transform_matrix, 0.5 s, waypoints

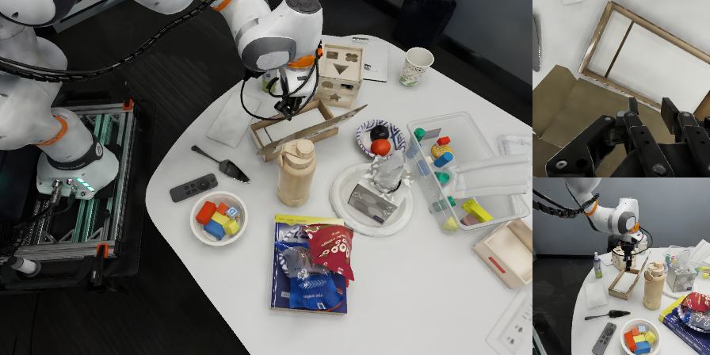R 574 93 159, 0 4 -100, 67 74 2, 31. Camera 468 -508 918, 3 46 -88, 100 -6 0
matrix: -0.744 0.669 -0.004 0.574 0.668 0.743 0.036 0.093 0.027 0.024 -0.999 0.159; gripper: 0.031

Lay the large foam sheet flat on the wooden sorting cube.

matrix: -0.426 0.905 0.002 0.528 0.905 0.426 0.004 0.102 0.003 0.003 -1.000 0.123; gripper: 0.030
